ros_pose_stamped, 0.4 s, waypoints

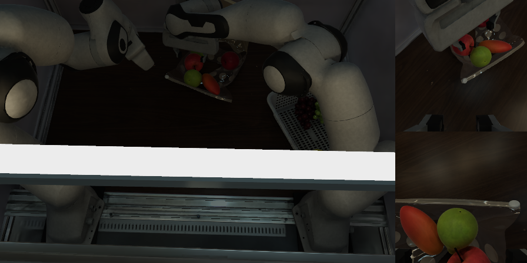R 518 44 131, -29 -4 -95, 30 95 -13, 77. L 445 207 236, 22 -30 -93, -81 -59 0, 27. Camera -298 19 1150, 45 -1 -89, 3 -100 2
right_pose: {position: {x: 0.5182, y: 0.0436, z: 0.1311}, orientation: {x: -0.158, y: -0.976, z: 0.045, w: 0.143}}
right_gripper: {position: 0.0772}
left_pose: {position: {x: 0.4449, y: 0.2070, z: 0.2360}, orientation: {x: 0.875, y: -0.445, z: 0.168, w: 0.088}}
left_gripper: {position: 0.0270}

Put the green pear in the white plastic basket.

right_pose: {position: {x: 0.4931, y: 0.0347, z: 0.0465}, orientation: {x: -0.244, y: -0.958, z: 0.033, w: 0.145}}
right_gripper: {position: 0.0780}
left_pose: {position: {x: 0.4450, y: 0.2069, z: 0.2360}, orientation: {x: 0.875, y: -0.445, z: 0.168, w: 0.088}}
left_gripper: {position: 0.0284}
